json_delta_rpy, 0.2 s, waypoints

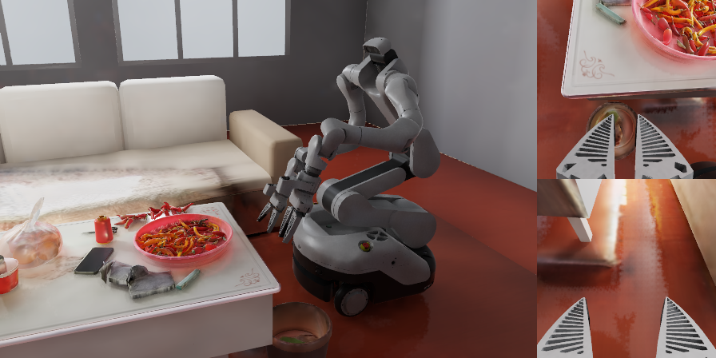R 435 -228 -185, 51 0 -86, 2 -100 2, 119. L 592 414 88, 38 -3 -93, -8 -100 0, 35. Base. Camera 1159 1773 836, -33 -88 -34, -94 35 0

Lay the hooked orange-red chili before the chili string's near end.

{"right": {"position": {"x": -0.1, "y": 0.0, "z": -0.1}}, "left": {"position": {"x": -0.6, "y": 1.1, "z": -0.3}, "rotation": {"roll": 0.1, "pitch": 0.2, "yaw": -0.1}, "grip": 0.30}, "base": {"forward": 8.3, "left": -5.1, "turn_left": 0.0}}
